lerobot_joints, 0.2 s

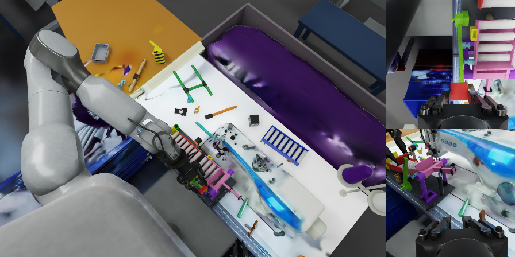R joints 37 -41 -132 132 22 -3 -11, 204 -196 124, 55 50 -66, 67 -74 0, 23. L joints -8 -25 84 -128 142 -20 -14, 236 18 161, 3 -67 -74, 100 3 2, 34. Camera 137 -34 1086, 24 25 -94, 73 -69 0
{"right_j1.pos": 37.3, "right_j2.pos": -41.3, "right_j3.pos": -131.9, "right_j4.pos": 131.9, "right_j5.pos": 21.9, "right_j6.pos": -3.4, "right_j7.pos": -11.0, "right_grip.pos": 26, "left_j1.pos": -7.6, "left_j2.pos": -25.0, "left_j3.pos": 84.2, "left_j4.pos": -127.9, "left_j5.pos": 141.6, "left_j6.pos": -19.5, "left_j7.pos": -13.7, "left_grip.pos": 38}

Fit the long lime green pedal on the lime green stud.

{"right_j1.pos": 37.3, "right_j2.pos": -41.3, "right_j3.pos": -131.9, "right_j4.pos": 131.9, "right_j5.pos": 21.9, "right_j6.pos": -3.3, "right_j7.pos": -11.0, "right_grip.pos": 26, "left_j1.pos": -6.3, "left_j2.pos": -30.0, "left_j3.pos": 83.8, "left_j4.pos": -128.7, "left_j5.pos": 139.8, "left_j6.pos": -25.9, "left_j7.pos": -8.1, "left_grip.pos": 31}
